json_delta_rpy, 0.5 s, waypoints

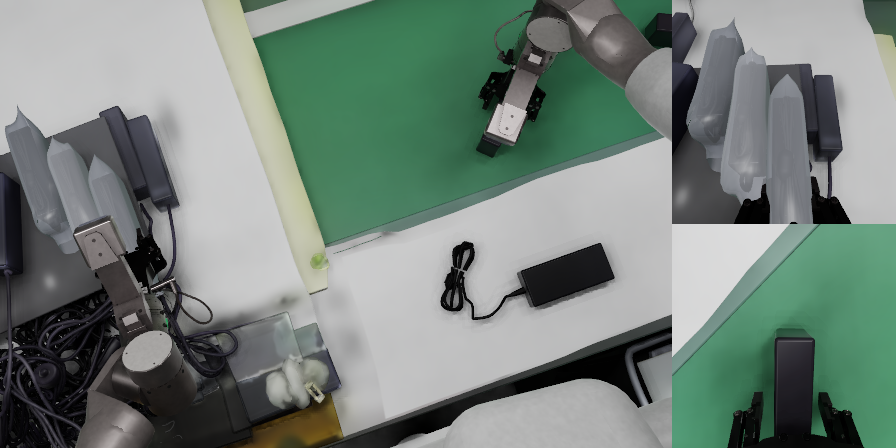R 501 -280 1, -12 12 -99, 70 71 0, 54. L 454 325 134, 79 4 -62, 6 -100 0, 32. Camera 141 131 1255, 21 -7 -97, -33 -94 0

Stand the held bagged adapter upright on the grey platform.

{"right": {"position": {"x": 0.1, "y": 0.0, "z": 0.0}, "rotation": {"roll": 0.1, "pitch": -0.1, "yaw": 0.1}, "grip": 0.77}, "left": {"position": {"x": 0.6, "y": -0.1, "z": -6.4}, "rotation": {"roll": -0.1, "pitch": 0.0, "yaw": 0.0}, "grip": 0.00}}
